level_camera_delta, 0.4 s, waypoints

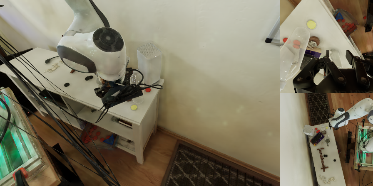R -138 445 452, -18 90 39, -90 2 -44, 49. Camera 570, -3 70 72, 100 4 0

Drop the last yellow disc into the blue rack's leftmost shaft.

R579564514530556507501
